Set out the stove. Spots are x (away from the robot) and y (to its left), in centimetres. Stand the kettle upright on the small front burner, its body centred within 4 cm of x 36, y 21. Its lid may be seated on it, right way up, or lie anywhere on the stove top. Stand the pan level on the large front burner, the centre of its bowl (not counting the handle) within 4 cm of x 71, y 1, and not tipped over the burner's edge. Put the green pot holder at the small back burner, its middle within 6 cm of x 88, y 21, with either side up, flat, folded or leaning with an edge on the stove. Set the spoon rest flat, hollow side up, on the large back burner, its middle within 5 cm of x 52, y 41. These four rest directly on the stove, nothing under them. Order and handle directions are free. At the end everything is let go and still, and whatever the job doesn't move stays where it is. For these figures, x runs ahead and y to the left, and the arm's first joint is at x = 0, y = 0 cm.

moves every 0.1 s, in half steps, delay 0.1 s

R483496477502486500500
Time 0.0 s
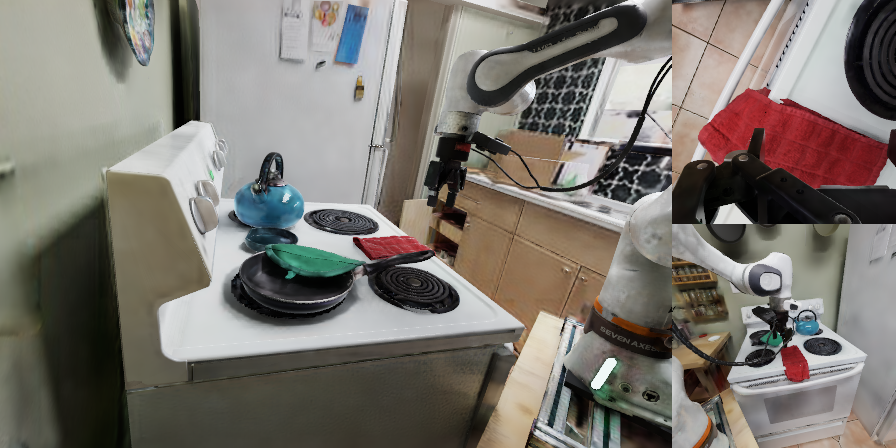C519 R571550442498599488428490431088e664449379

R465494452504472501500
R440488419506454503490
R422482396508440503490
R410478382510432504485
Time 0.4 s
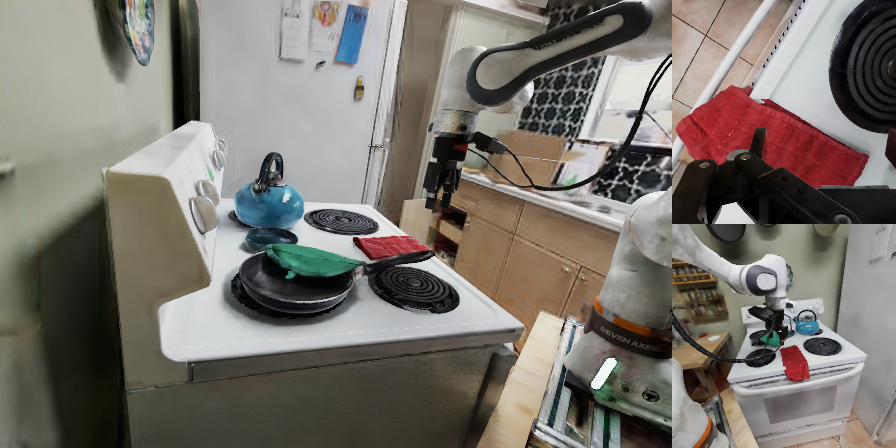C519 R565550432499599489442491419078e663449380

R405478377510426504493
R403482377510424504488
R404488381510424504493
R411510390510424504492
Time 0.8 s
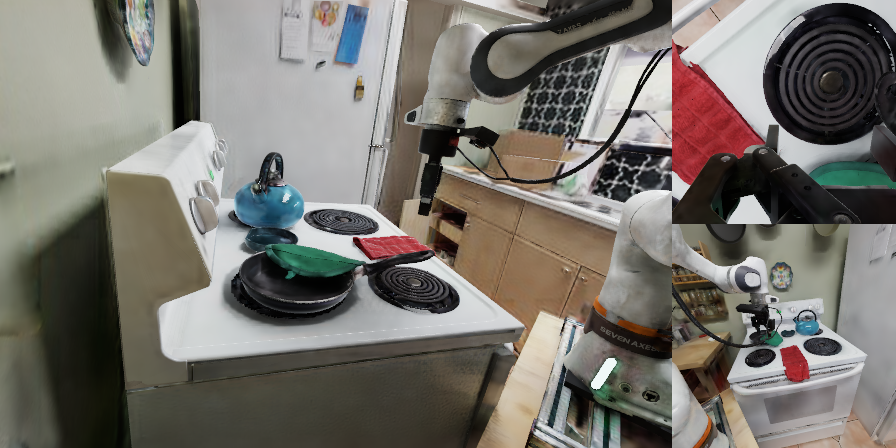C519 R551546412500600494476494403064e661449380

R417528397512426502500
R434544418510436502500
R448552435508446501500
R467538466504466501500
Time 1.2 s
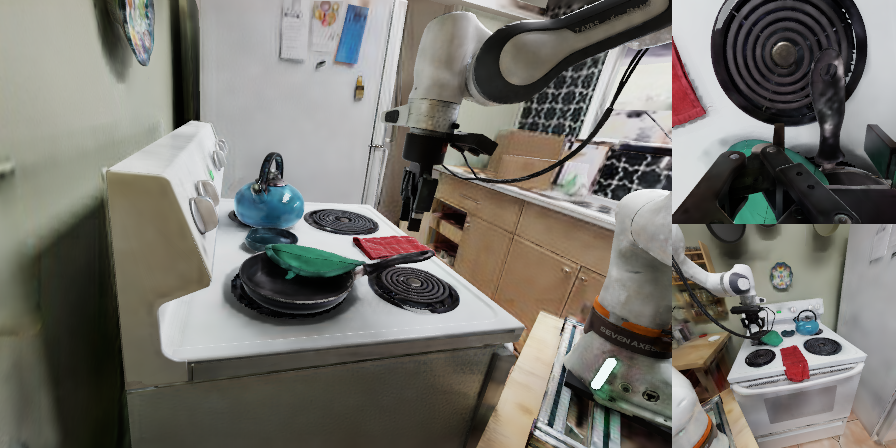C519 R541551396500600499509499400061e656448382

R480520489504480501500
R488504502502490500500
R491496505502494500500
R493494503
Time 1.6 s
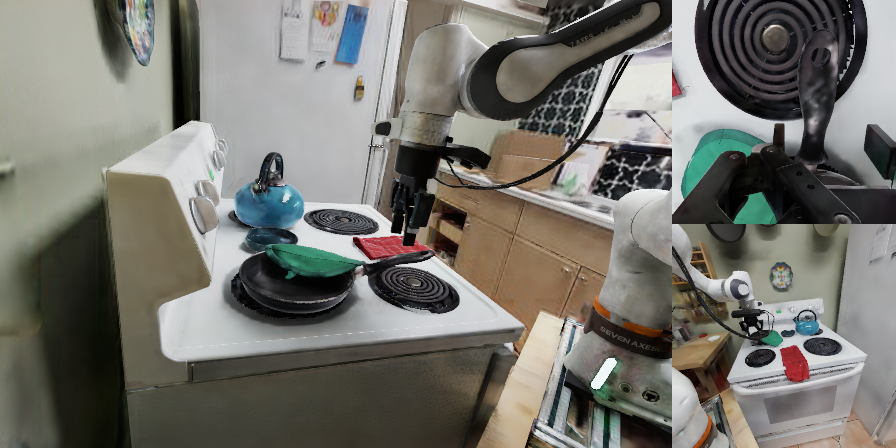C519 R539554394500600499516499401061e652448383

R495496503
R497498504
hold
hold
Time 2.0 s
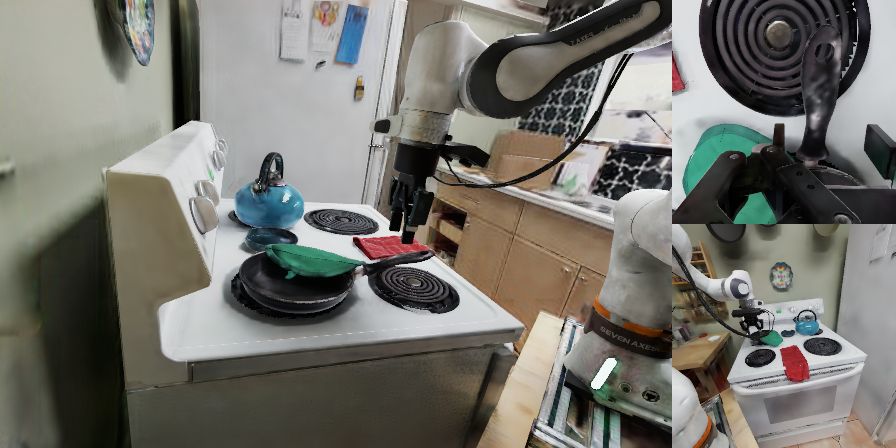C519 R539554395500600500517500402061e652448383

hold
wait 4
R504522499500500500495
R507544497500502500495
R507562495500502500493
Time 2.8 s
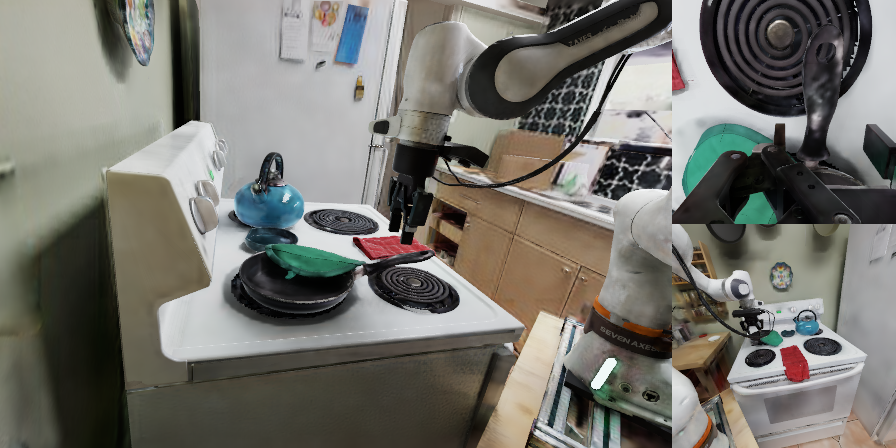C519 R539555395500600499517499402056e650448384

R507576495
R507572495
R507564495
R505550495
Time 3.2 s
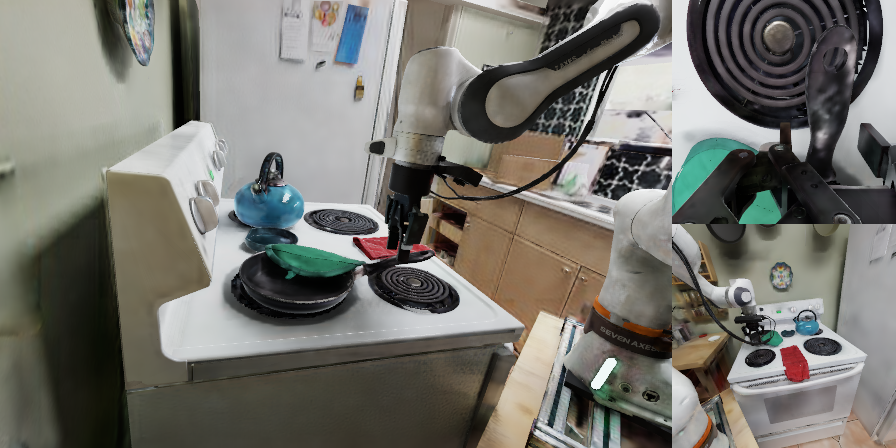C519 R539565395501600499518499402053e647449385

R505542497
R505528497503504505500
R505518497503504505500
R507510497503504505500
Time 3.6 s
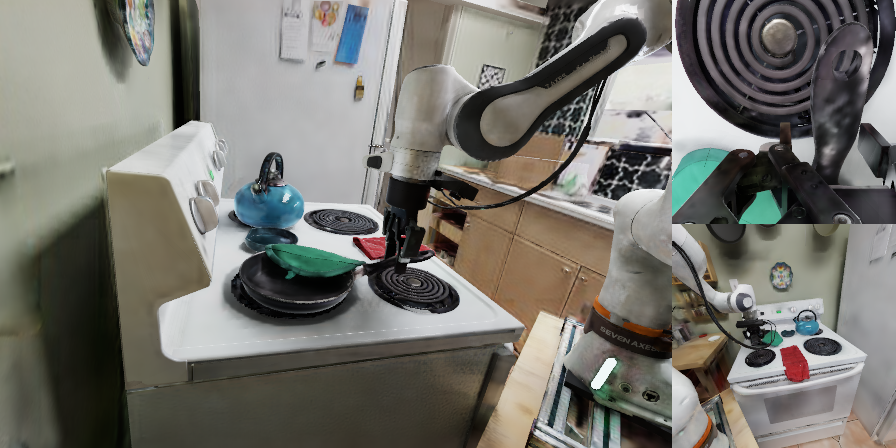C519 R539569395501600499519499402053e644449386

R507506497504504503500
R507506497502506502460
R507506497502506502460
R507504497502504502460
